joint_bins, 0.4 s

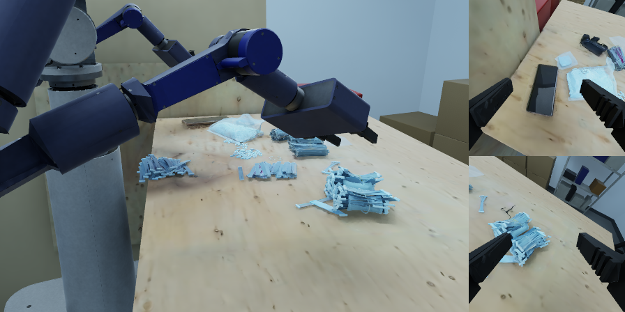R joints -121 66 103 -140 22 51 -14, 434 -379 163, 84 7 -54, 27 -91 31, 68. L joints 99 98 -70 -125 25 76 -20, 387 393 169, 69 7 -72, 15 -99 4, 72. Camera -4 -915 365, 36 87 -33, 93 -38 0

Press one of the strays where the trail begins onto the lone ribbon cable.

137 135 117 126 123 149 115 191 117 142 134 139 141 143 119 213
